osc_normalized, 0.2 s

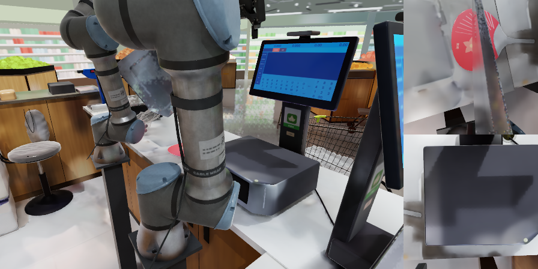R 361 -236 548, 12 1 -99, 4 -100 -1, 87. L 313 324 567, 0 -20 -98, -16 -97 19, 24. Camera -193 -830 522, 51 79 -35, 84 -55 -1

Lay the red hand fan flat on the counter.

[0.001, 0.002, -0.002, 0.000, 0.000, 0.000, -0.99, 0.212, -0.179, -0.185, -0.282, 0.103, -0.191, 0.99]
